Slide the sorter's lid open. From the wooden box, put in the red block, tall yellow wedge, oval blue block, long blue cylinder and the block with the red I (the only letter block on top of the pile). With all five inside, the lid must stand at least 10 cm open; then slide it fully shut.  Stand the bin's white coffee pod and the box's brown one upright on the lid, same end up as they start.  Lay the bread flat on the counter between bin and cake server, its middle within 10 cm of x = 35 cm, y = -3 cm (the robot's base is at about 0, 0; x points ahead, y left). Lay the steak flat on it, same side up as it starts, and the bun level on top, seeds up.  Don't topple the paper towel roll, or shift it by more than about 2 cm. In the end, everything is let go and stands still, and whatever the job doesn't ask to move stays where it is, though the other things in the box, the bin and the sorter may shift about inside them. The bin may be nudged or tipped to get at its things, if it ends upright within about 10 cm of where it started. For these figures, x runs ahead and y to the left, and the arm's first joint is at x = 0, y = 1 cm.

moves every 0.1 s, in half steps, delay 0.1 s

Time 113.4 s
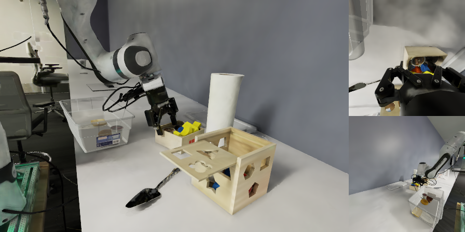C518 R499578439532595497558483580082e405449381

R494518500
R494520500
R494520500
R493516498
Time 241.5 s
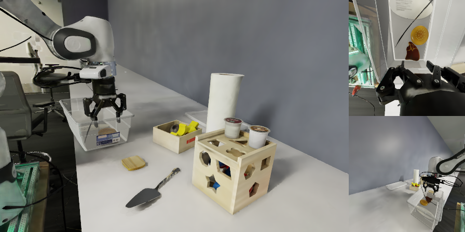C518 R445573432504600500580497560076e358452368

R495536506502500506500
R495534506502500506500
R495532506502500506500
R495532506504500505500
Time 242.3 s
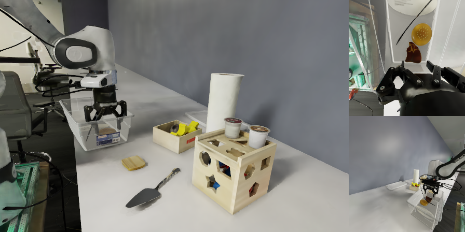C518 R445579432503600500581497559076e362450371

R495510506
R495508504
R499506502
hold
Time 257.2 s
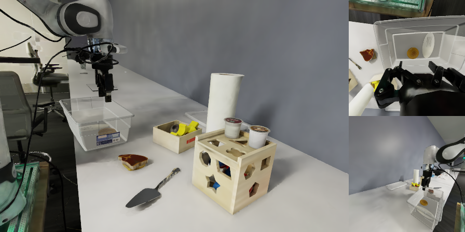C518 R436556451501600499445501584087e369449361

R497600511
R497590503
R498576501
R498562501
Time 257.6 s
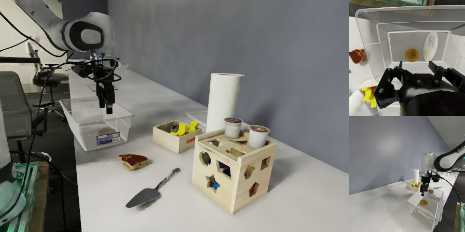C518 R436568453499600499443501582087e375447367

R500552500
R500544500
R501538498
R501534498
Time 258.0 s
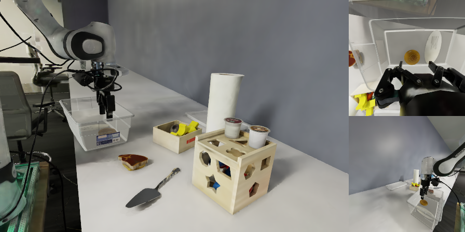C518 R435574453499600499443500582087e379447370

R503532495
R503532495
R503532495
R505526494
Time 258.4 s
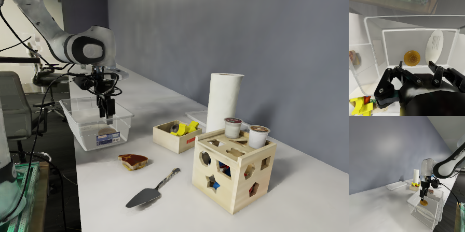C518 R435578454498600499443499582087e381447372

R504520493
R506514492
R506512492
R506510492
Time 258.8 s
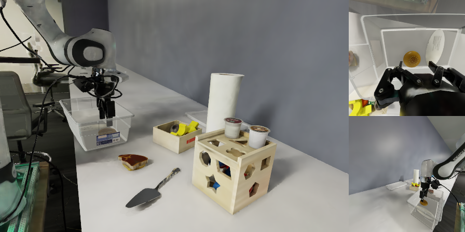C518 R435580454498600499443499582087e382447373

R506510492
R504510493
R503508495
R501504498
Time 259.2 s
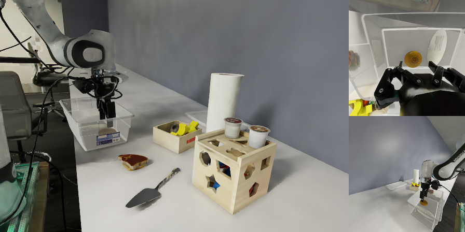C518 R436581453499600499442500582087e382447373

hold
hold
hold
R501506502
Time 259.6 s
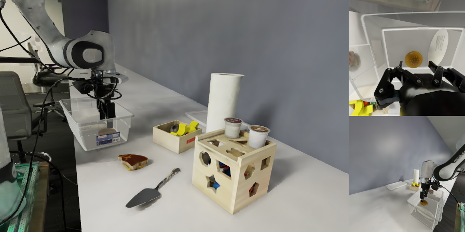C518 R436581453500600499443501582087e382447374

R501516502
R501524502
R500530500
R499528498
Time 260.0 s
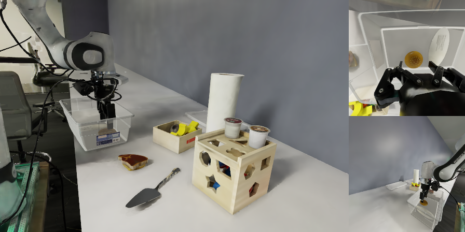C518 R436583453500600499443501582087e383447375

R499526498
R500522500
R500520500
R500520500
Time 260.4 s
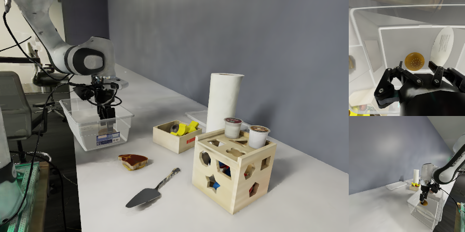C518 R436587453500600499443501582087e385447377

R499516498
R499512498
R499506498
hold
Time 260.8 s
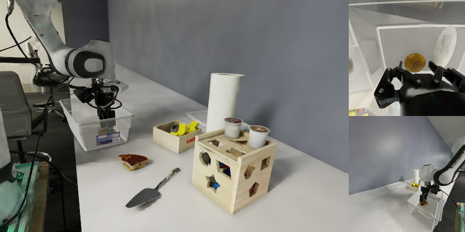C518 R436589453500600499443501582087e387447378

hold
hold
R500500500502500499460
R500500500502500499460
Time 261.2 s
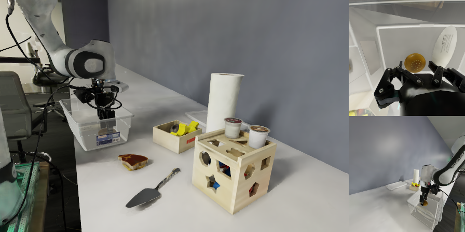C518 R436589453500600499443501582085e387447379

R499500498502500499460
R499500498500500500460
R499500498500500500460
R499500498500500500460
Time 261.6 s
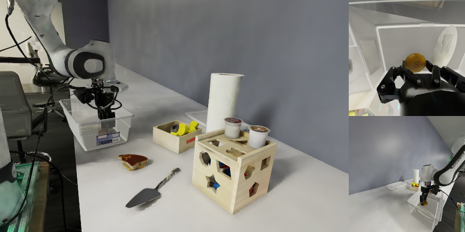C518 R436589453500600499443501582071e387447379

R499500498500500500460
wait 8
R499480498
R499460498
R498434499
R495412497
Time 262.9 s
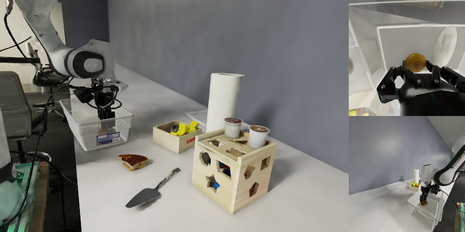C518 R436588452501600499443501582071e385447377

R488378495
R480352495
R474336491503496503490
R471328487503494503490
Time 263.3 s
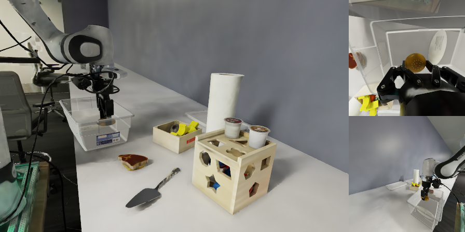C518 R436574450502600498445503583071e376447369

R483358478504494505490
R495392468504494505490
R516434454504496507490
R532464443502496508490
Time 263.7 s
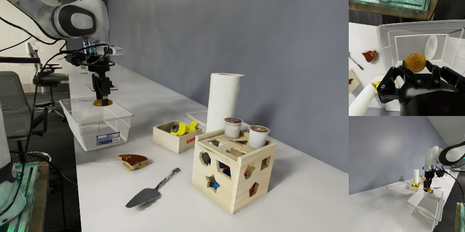C518 R435557447503600498445503583071e364450358

R545480433502496508490
R538488443500496506490
R542490438
R546490435
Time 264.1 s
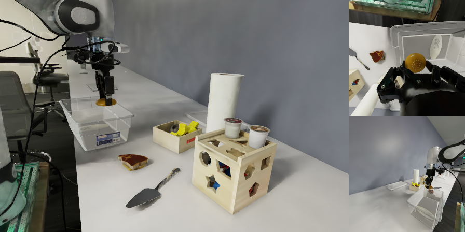C518 R442554438501600500446501584071e362451354

R552490427501496502490
R541488438
R542490438
R548490434
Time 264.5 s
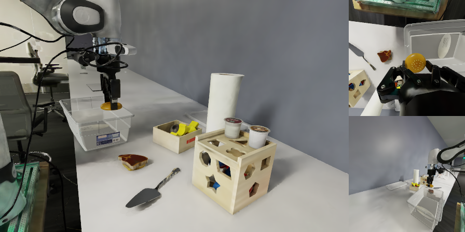C518 R448554429500600500447500585071e361452354

R554492428500496500490
R546492441
R547500441
R551508439501496502490
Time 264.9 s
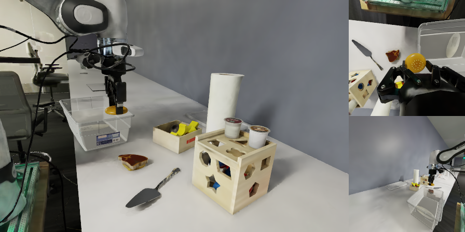C518 R456555418500600499448501585071e361452354

R560516433
R552514448
R551530452501496502490
R551544454
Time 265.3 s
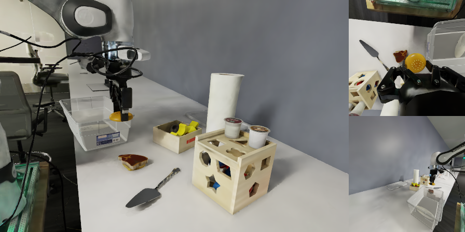C518 R462557409500600500448500586071e362451355

R543544463500496500490
R541558468
R538570472
R534578474501498502490
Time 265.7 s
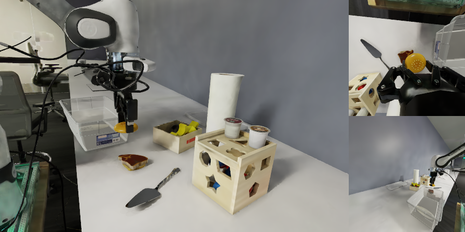C518 R467564403501600500449500586071e367450358

R531570477
R527562480
R527554484
R525546486
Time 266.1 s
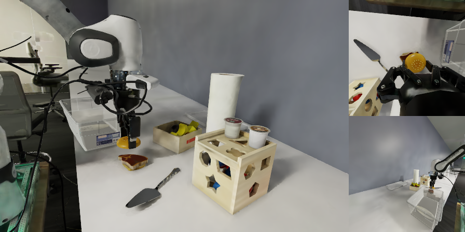C518 R469575401500600500450500587071e375448361

R522540490
R522532490
R520526490
R520522490
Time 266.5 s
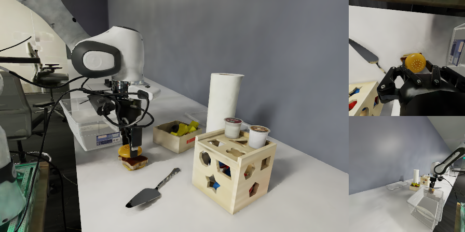C518 R470581400500600500450500587071e380447363

R518520491
R518520491
R518520491
R518516491
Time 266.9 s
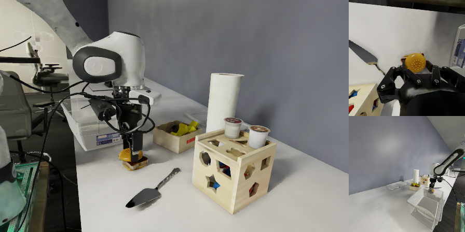C518 R470584399500600500450500586071e383447365

R516510491
R516506491
R514504492
R514504492
R514504492
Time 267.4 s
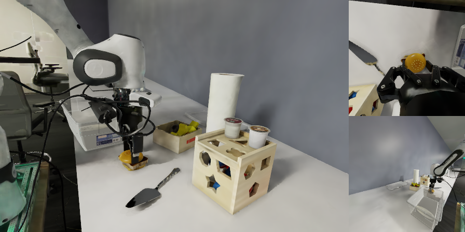C518 R471585399500600500450500586071e385447365

R513504494
R511504495
R508504498
R504504501
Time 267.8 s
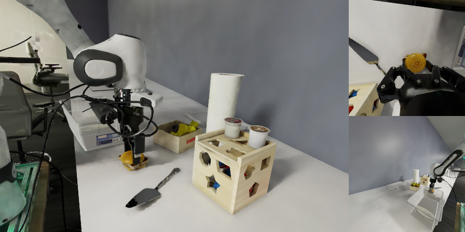C518 R472585398500600500448500586071e385447365

R502504501
R501504502
R501504502
R501504502
R501504502498500501514
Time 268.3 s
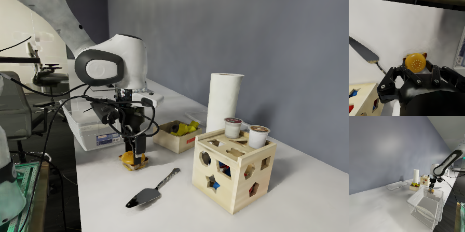C518 R472585398500600500448500585071e386447365

R499504502498500501511
R499504502498500501511
R499502502500500500505
R501496504
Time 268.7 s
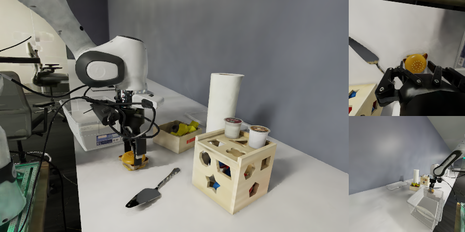C518 R472586398500600500448500585082e387446366

R502492506
R502490506
R501492504
R499492504
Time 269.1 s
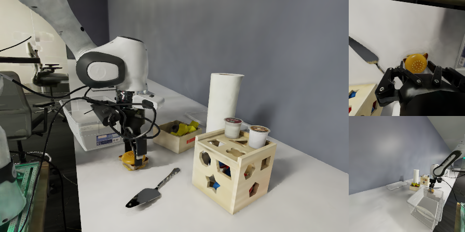C518 R473586398500600500448500585081e387446366

R497494503
R495494504
R495470504
R494446502
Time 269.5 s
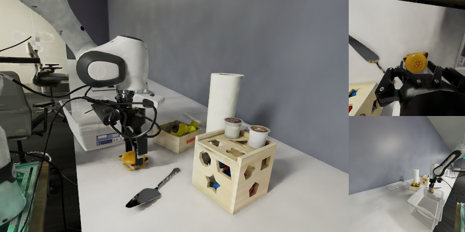C518 R473586398500600500448500585081e386447366

R492414502
R492390500
R492384500
R491386498
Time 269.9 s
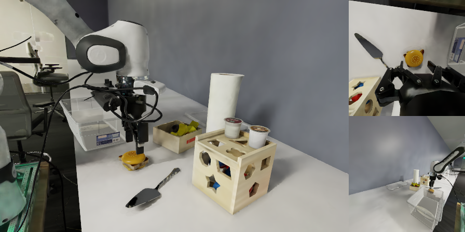C518 R473577398500600500447500585081e380447363

R491424496
R491458496
R491488496
R491502498497502505500
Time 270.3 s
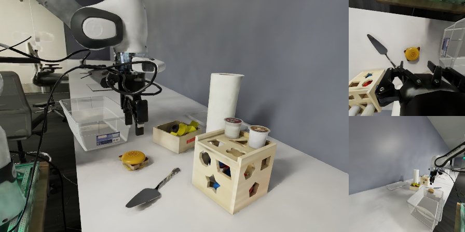C518 R473563398502600501447500585081e370449358

R493506498497502505500
R493506498497502505500
R496504499
hold
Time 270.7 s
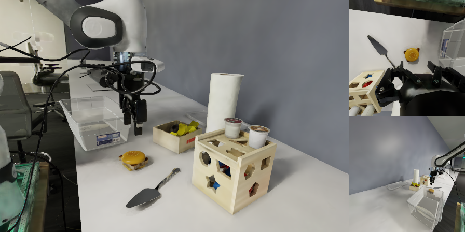C518 R472562398501600501447500585081e370449358

hold
R504502499
R504500499
R504500499
